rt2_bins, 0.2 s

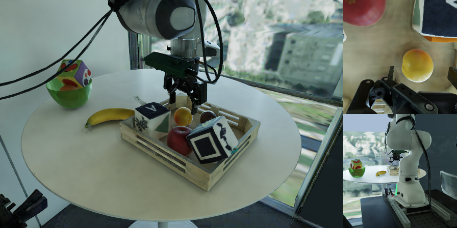R 669 -119 64, 1 1 -100, 18 98 1, 87. Camera 159 -417 382, 72 48 -50, 57 -82 3

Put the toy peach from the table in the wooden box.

0 128 128 161 128 128 128 1
